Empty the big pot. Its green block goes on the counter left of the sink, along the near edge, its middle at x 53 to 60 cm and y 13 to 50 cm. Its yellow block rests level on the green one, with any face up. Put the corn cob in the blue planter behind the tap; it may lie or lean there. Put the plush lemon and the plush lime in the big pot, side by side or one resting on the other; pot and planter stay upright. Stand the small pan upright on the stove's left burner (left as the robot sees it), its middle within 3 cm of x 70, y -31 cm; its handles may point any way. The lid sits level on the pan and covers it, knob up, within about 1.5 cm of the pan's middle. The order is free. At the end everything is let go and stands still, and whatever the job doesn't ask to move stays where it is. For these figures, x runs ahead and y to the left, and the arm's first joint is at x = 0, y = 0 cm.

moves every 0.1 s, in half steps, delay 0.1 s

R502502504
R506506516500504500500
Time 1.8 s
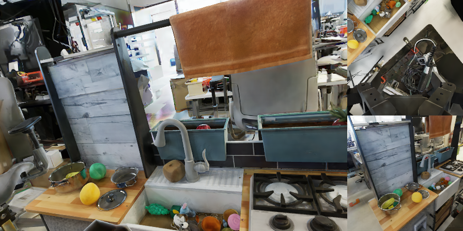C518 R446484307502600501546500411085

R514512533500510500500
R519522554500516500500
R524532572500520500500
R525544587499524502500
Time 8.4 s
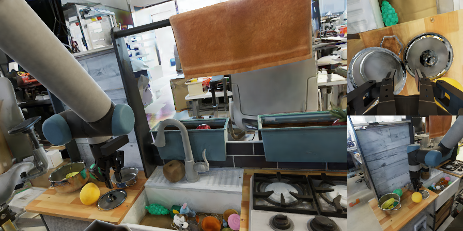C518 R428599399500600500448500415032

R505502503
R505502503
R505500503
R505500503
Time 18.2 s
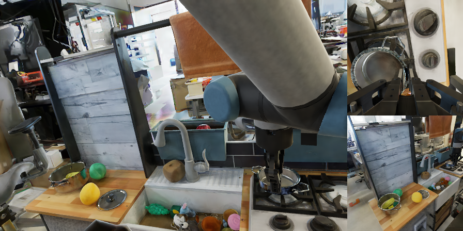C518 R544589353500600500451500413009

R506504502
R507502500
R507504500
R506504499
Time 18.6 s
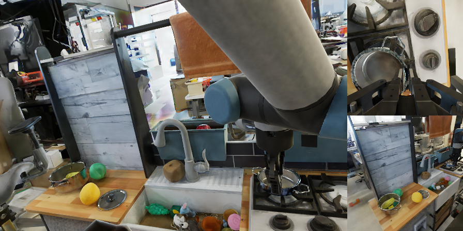C518 R544590353500600500451500413009

R504504501
hold
hold
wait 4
R500500500500500500527
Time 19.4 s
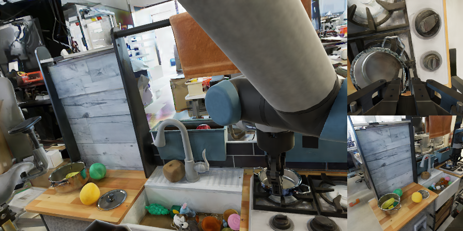C518 R545591353500600500451500413009

R500498500500500500527
R500498500500500500527
R500498500500500500516
R500490500
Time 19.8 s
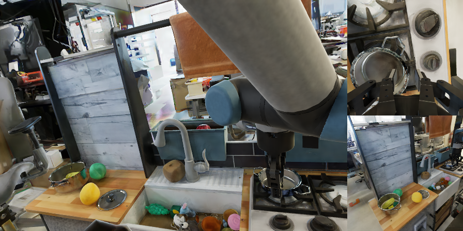C518 R545591353500600500451500413034

R501482498
R497474493
R496470488
R494466484
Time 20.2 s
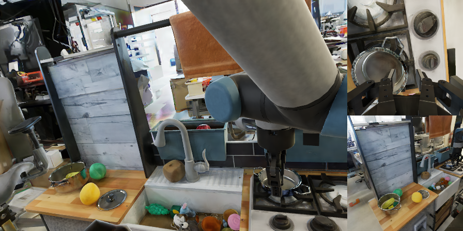C518 R544588352500600500451500413035

R494466484
R494466484
R494466484
R495466482
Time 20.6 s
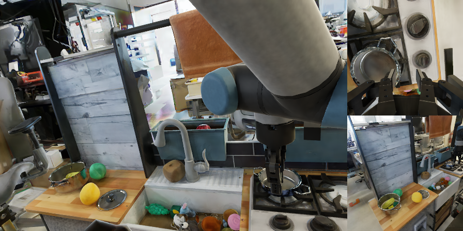C518 R543584349500600500451500413035

R494466481
R492468483
R492466483
R494466484
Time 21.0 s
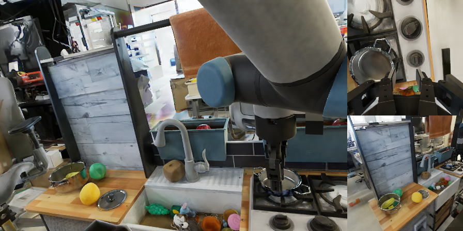C518 R542580345500600500451500413035

R495466482
R495476489
R498484496
R500492500
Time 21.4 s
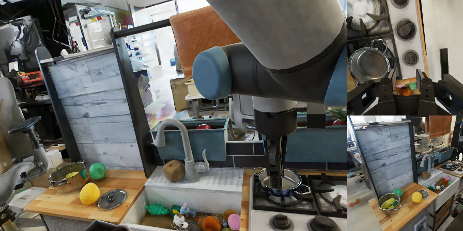C518 R541576343500600500451500413035

R500492500
R500492500
R501492503
R501494503
R500496500
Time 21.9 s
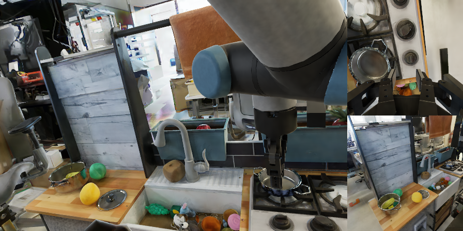C518 R541575343500600500451500413035

hold
hold
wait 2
R485500514
R439506550
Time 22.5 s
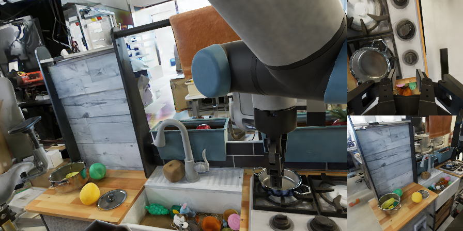C518 R541575343500600500451500413035

R374512596500498500500
R306518632500496500500
R251520645500494500500
R209524636
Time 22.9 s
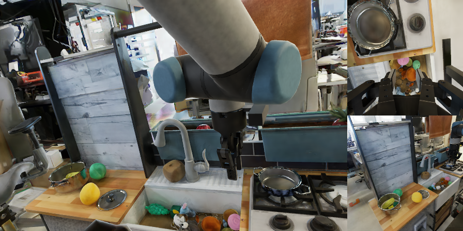C518 R516577361500600500452500412035

R304516582
R296516562500496500500
R268516550
R298514541
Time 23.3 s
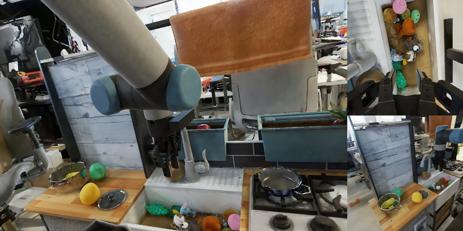C518 R474581377500600500454500411035

R318512522500496500500
R322512510
R292514504
R370508496500498500500
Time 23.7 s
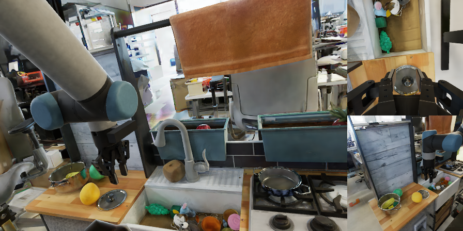C518 R437583382500600500457500410035

R443504495
R487500498
hold
hold
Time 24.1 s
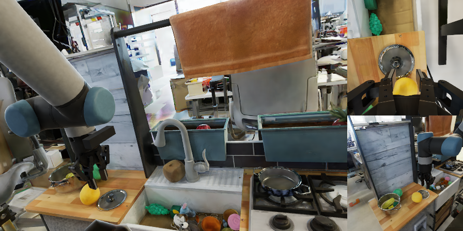C518 R425584381500600500457500410035

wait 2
R505532513
R514596536
R517624543
R510586524
R504528505
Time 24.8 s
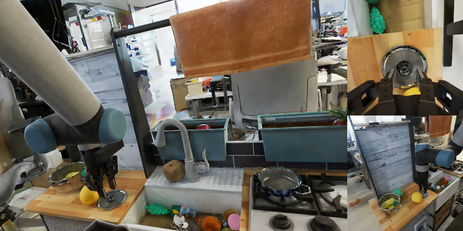C518 R427598387500600500457500409035

R501504498
R501504498
R503504499
R503504499
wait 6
R500500500500500500464
R500500500500500500464
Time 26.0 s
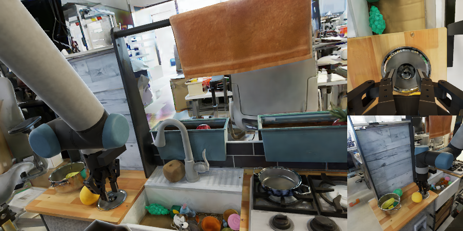C518 R427600387500600500457500410035

R500500500500500500465
R500500500500500500481
R498498499500500500485
R498498499500500500485
